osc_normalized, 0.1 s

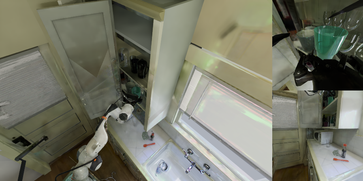R 804 -17 709, 90 27 -34, 29 -96 0, 90. Camera 106 -507 1749, 54 38 -75, 58 -82 0

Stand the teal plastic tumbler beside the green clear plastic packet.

[0.000, 0.000, 0.000, 0.000, 0.000, 0.000, -1.00]
